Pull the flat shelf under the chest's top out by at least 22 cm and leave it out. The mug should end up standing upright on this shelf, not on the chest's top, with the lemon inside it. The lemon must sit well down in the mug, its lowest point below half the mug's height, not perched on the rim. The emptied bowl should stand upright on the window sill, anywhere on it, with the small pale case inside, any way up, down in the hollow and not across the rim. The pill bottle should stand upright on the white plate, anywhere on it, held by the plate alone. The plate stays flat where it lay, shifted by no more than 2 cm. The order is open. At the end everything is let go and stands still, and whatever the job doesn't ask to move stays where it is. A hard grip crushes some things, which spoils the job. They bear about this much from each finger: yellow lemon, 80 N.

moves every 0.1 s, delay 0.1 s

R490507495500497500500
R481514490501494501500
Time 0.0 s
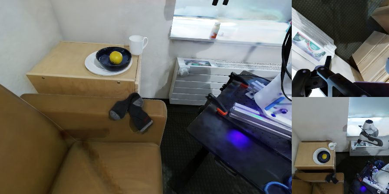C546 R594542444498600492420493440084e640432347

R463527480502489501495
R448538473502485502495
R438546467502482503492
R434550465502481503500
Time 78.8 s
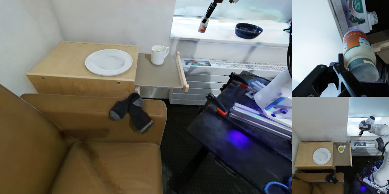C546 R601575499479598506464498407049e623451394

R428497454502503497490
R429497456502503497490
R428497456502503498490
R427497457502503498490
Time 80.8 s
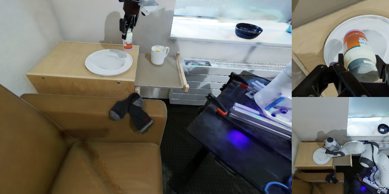C546 R482579432481598506458498409049e582460373

R441525493503503499490
R455534502503503499490
R471539510503503499490
R481540514503503499490
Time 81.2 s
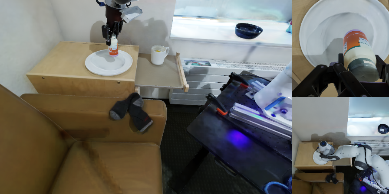C546 R466585425481598506458497409049e573470372

R487532514503503499490
R490525512503503500490
R490515510503502501490
R491509509503502501490
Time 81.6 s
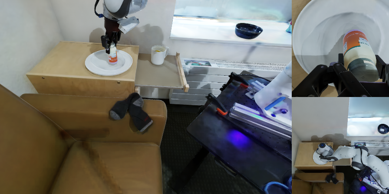C546 R465597426483598506458498409049e569479373

R492506509503502502490
R492505508503502502490
R492505508503502502490
R493506508503502501490
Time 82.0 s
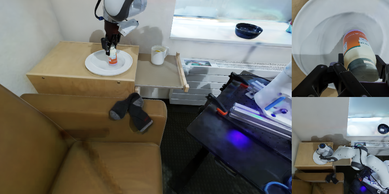C546 R464598427483598506458498409049e568481373

R493504508503502501490
R492503508503502502490
R493502508503502502490
R493502508503502501490
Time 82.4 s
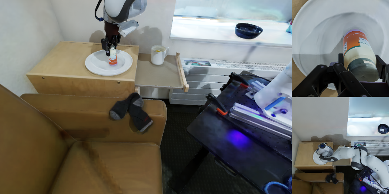C546 R464599427483598506458499409049e568481374

R493502507503502501490
R493502507503502501490
R494502506502502501490
R495502504
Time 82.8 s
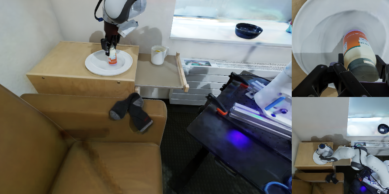C546 R463599428483598508457500410049e567482374

R497502502
R499502501
hold
R501501499
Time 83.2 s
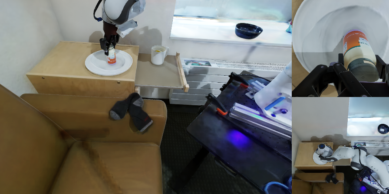C546 R462599429482598509456501410049e567483374

R501502498500500500527
R501502498500500500527
R503491497500500500527
R505480496500500500523
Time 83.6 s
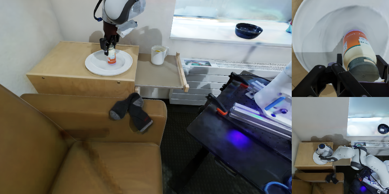C546 R462600429482598509456500410066e567482374

R508461495500500500510
R512445493
R523432487
R536426481
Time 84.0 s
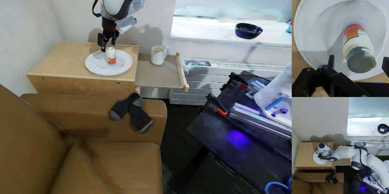C546 R461593430480597510456501410076e569479374

R545431477499500496500
R550438474499500496500
R547451475498500496500
R543463477498500497500
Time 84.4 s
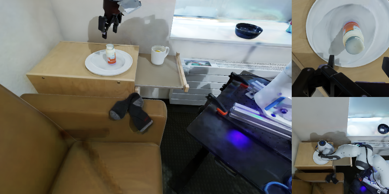C546 R466575427480597511456501410076e576466371

R534477483499500497500
R527486487499500497500
R520492490
R516494491
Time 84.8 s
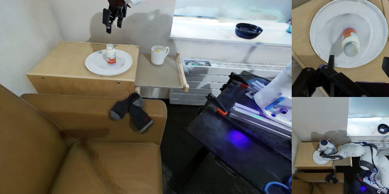C546 R472569424481598510456500410076e581459368

R515493492
R514492493
R513492494
R511492496
